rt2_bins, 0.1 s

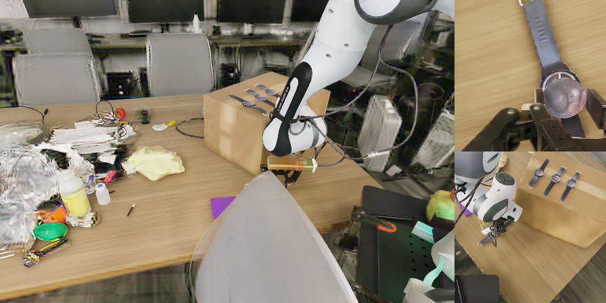R 461 -233 41, 0 1 -100, 91 41 1, 41. Camera 309 544 700, 35 -76 -55, -90 -43 3

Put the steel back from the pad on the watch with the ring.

0 127 128 127 128 128 128 251
